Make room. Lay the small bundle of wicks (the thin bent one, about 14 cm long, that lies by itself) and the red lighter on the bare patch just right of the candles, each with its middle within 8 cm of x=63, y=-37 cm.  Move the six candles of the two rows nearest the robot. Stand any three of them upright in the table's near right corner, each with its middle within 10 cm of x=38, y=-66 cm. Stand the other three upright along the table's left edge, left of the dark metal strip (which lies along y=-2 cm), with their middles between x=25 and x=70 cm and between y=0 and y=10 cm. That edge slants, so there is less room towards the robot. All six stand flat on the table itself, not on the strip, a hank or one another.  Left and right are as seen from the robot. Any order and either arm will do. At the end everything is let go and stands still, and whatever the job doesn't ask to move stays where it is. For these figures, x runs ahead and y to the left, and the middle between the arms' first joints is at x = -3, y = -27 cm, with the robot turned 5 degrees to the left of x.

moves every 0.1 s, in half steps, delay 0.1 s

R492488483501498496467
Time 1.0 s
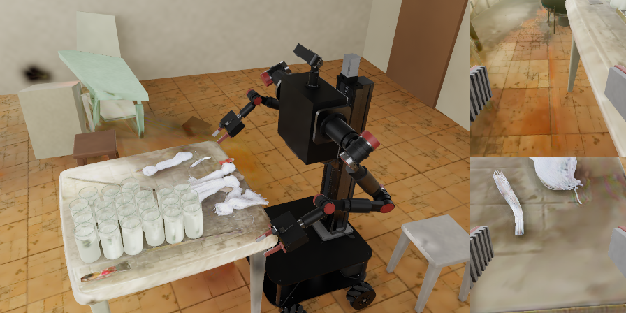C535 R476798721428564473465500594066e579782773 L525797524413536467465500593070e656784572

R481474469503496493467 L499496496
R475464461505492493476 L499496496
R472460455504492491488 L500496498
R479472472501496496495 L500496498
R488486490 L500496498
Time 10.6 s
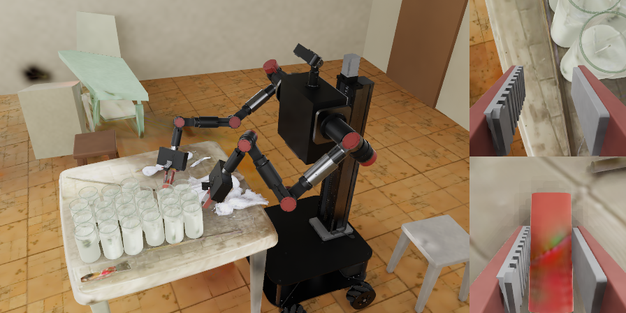C535 R419815648479585452409501541023e501763706 L467768552450587497490497599029e550756545

L431558542498500498500e487502552
L447550536496502499500e491500543
L470528523e495502526
L488510511e498502511
hold
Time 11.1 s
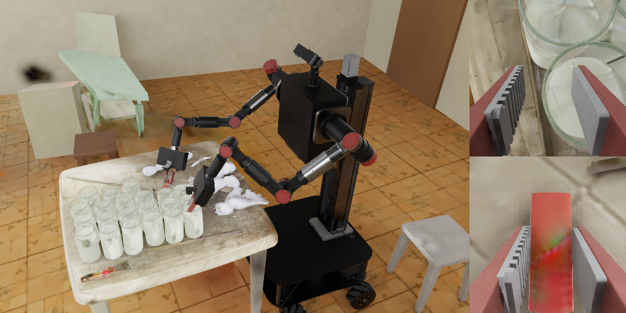C535 R419815648479585452409501541023e501763706 L455778560451587496491499600029e547756554

hold
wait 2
R498502500 L502508500
R498504502 L502514500
R500504502 L502514500
R500506500 L500512500
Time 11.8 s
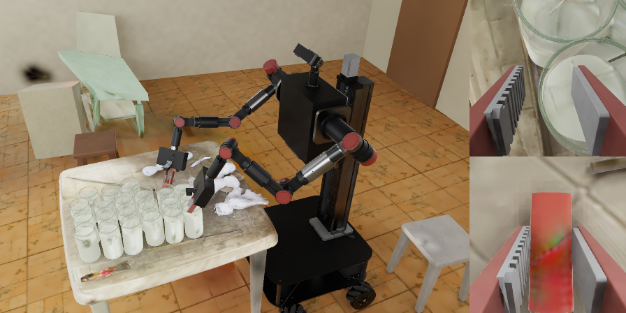C535 R419815648478585452409500541023e501763706 L455781560451587496491499600029e548757555

R500506500 L502512498
R500504500 L502510500
R500504500 L502510500
L500506500
L500506500
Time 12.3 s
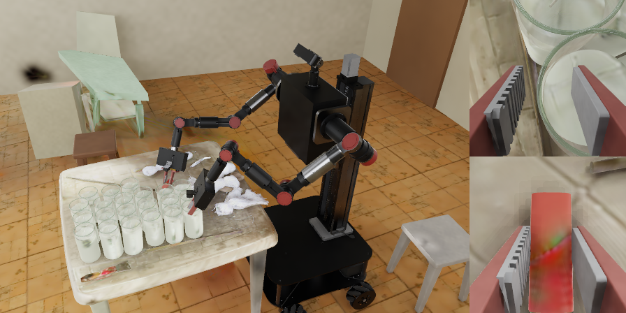C535 R419816648478585452409500541023e501763707 L455783560451587496491499600029e549759555

R500504500 L500506500
R500504500 L502508500
L502508498
R500502500 L502508498
R500504500 L500508500
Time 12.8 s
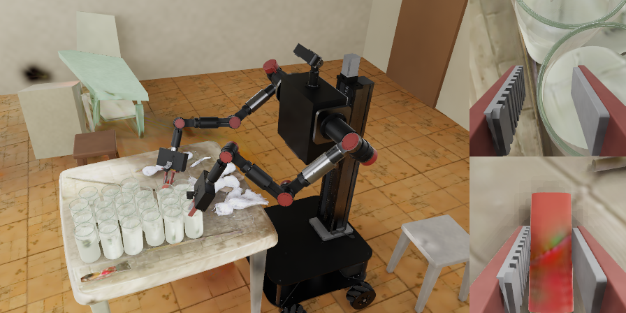C535 R419817648478585452409500541023e501763707 L456785560451587496491499600029e550760555

R500504500 L500508500
R500504500 L502506500
L502506500498500500500
R500502500 L500508500
L500506500
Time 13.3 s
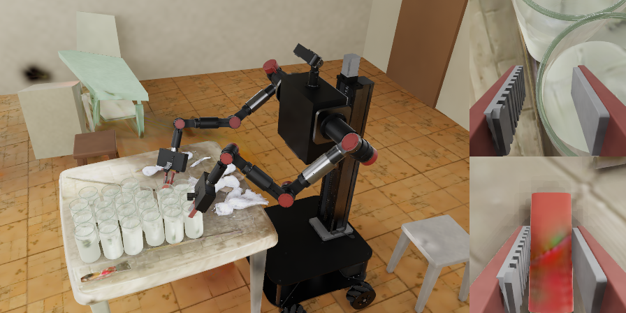C535 R419817648478585452409500541023e501763707 L456786560450587496491500600029e550761555

hold
hold
hold
R500502500498500500514 L500500500500500500471
R500500500498500500514 L500498500500500500471
R500500500500500498511 L500498500500500500481
